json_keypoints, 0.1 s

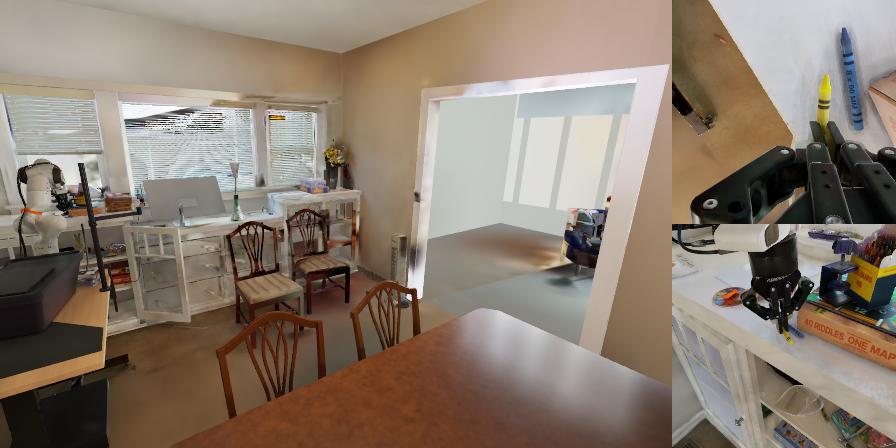R 661 -34 428, 5 -6 -100, 88 -47 8, 7. Camera -2570 -512 1000, 82 -51 -25, -52 -85 0
{"arm": {"points": [654.3, -27.4, 547.7, 648.9, -28.0, 427.0, 672.7, -40.8, 429.1]}}

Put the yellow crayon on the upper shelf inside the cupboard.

{"arm": {"points": [652.6, -26.6, 547.8, 650.3, -27.5, 427.4, 667.8, -36.9, 428.8]}}
